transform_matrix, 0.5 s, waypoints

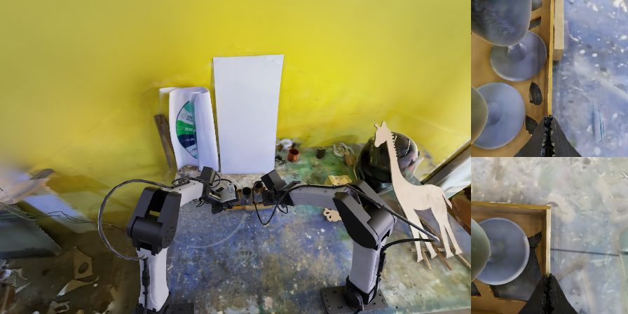R 398 -115 28, 50 5 -87, 10 -100 0, 3. L 367 68 30, 0 -63 -77, -100 -1 0, 3. Camera -59 71 810, 68 -5 -73, -9 -100 -2
right matrix: 0.862 0.097 0.497 0.398 0.085 -0.995 0.046 -0.115 0.499 0.003 -0.866 0.028; gripper: 0.003
left matrix: 0.007 -1.000 0.002 0.367 -0.775 -0.006 -0.632 0.068 0.632 0.003 -0.775 0.030; gripper: 0.003

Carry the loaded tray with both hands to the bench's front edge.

right matrix: 0.858 0.107 0.502 0.392 0.092 -0.994 0.056 -0.115 0.505 -0.002 -0.863 0.086; gripper: 0.000
left matrix: 0.004 -1.000 -0.001 0.362 -0.777 -0.002 -0.629 0.069 0.629 0.003 -0.777 0.089; gripper: 0.000
